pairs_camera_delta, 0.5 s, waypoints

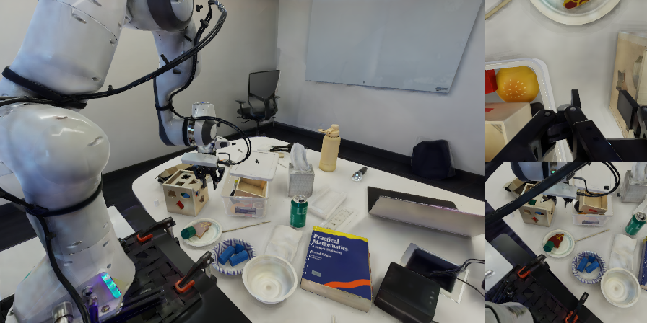R -137 103 982, 1 90 43, -96 -11 24, 42. Camera 649, -2 -90 -44

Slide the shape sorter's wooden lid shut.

position x=-17 y=-2 z=+5 rotation rx=+0.0 ry=+1.2 rz=+0.5 grip=-1
